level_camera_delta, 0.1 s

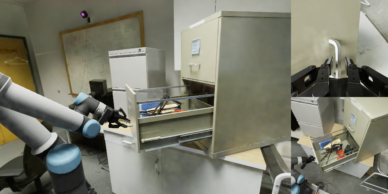R -136 340 775, 74 62 25, -60 78 -16, 26. Camera 563, -1 23 97, 100 6 0

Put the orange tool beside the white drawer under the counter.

R471450484493493500501
